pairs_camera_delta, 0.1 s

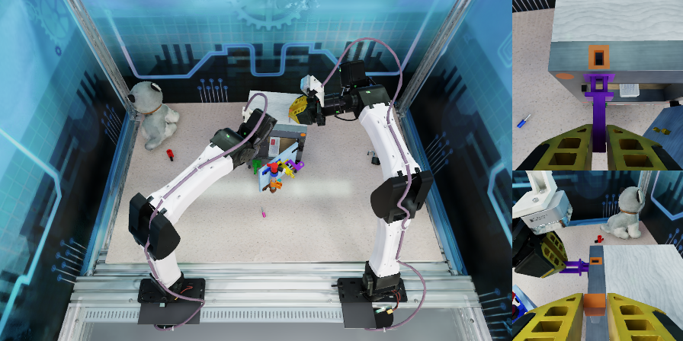R 106 -168 859, -92 10 39, 13 -85 50, 14. L -7 -85 903, 9 -18 98, 99 10 -8, 9. Camera 984, -1 -51 -86

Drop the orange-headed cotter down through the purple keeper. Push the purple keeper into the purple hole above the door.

R: position x=+0 y=+0 z=+0 rotation rx=+0.1 ry=+0.0 rz=+0.0 grip=-14 | L: position x=+1 y=-6 z=+4 rotation rx=+0.3 ry=+0.1 rz=+0.0 grip=-9
